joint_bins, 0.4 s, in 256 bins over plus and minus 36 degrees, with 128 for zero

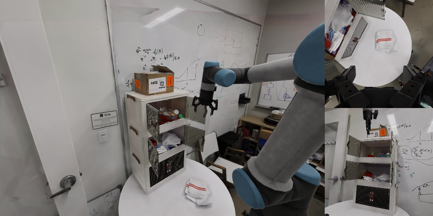R joints -201 -104 114 -110 -90 35, 442 -28 744, 15 -6 -99, -83 -56 -9, 85. Camera -73 581 1016, 82 -49 -30, -52 -85 -1

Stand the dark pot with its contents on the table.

138 172 123 48 131 196 255
